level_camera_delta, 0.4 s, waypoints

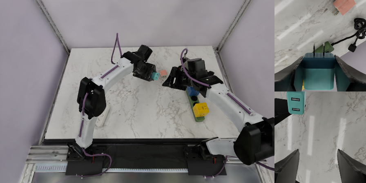R 149 681 432, -50 66 57, 84 54 11, 56. L 69 715 516, 30 89 34, 37 -44 82, 41. Camera 855, -2 87 50, 100 3 0

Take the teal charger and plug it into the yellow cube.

R474481527510524514494 L499505500499500502459
